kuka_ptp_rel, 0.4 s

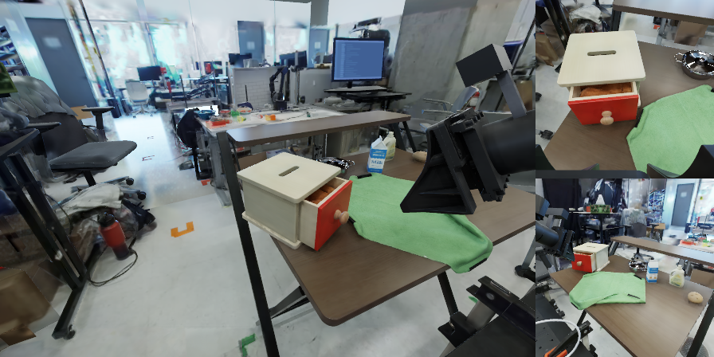R joints 21 106 61 12 0 1, 454 174 119, 78 30 -55, 35 -94 -1, 52. Camera 286 460 292, 84 -30 -45, -36 -93 -3

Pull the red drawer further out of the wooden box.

PTP_REL {A1 0.70, A2 5.41, A3 3.13, A4 2.95, A5 -0.99, A6 -0.72}
GRIP(52.3)
